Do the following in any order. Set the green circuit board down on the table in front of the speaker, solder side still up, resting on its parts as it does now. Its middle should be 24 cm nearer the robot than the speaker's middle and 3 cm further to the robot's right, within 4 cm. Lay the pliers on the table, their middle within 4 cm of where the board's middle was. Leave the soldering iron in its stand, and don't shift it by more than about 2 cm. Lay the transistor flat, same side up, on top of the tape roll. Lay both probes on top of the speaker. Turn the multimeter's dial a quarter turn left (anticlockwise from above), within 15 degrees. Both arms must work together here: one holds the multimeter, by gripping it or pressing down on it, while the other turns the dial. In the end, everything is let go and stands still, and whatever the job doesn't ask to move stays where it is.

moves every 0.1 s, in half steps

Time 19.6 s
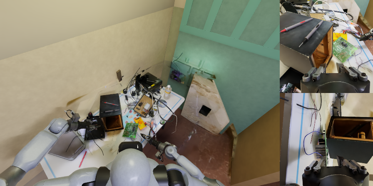C546 R506773379424525560473404506028e621735266 L425726376557569544561501421028e365655256

R470542512
R491518505
hold
hold
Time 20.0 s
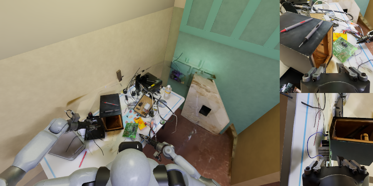C546 R503776381424524560473404505028e618740268 L425726376557569544561501421028e365655256

R498504498
R498504498
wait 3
R484506514
R466512526
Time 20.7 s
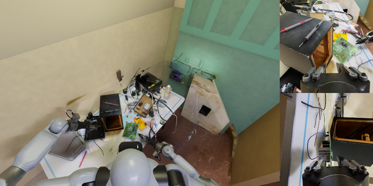C546 R501777382424525560473404505028e616743269 L425726376557569544561501421028e365655256

R462512529
R466512528
R473510522
R477508517
